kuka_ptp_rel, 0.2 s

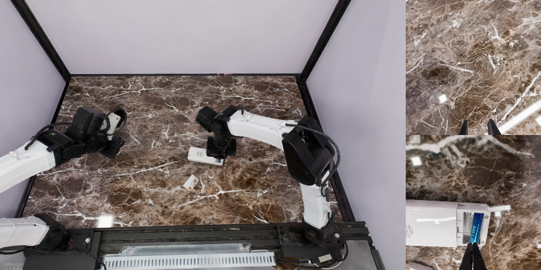R joints 49 120 89 -58 1 52, 280 -121 42, 1 1 -100, -12 -99 -1, 0. L joints -31 75 50 -29 -1 0, 294 226 136, 50 -29 -81, -50 -87 0, 21. Camera -114 -30 838, 52 -3 -85, -3 -100 2

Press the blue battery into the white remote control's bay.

R: PTP_REL {A1 0.08, A2 0.01, A3 -1.08, A4 1.03, A5 0.00, A6 0.07}
L: GRIP(20.0)
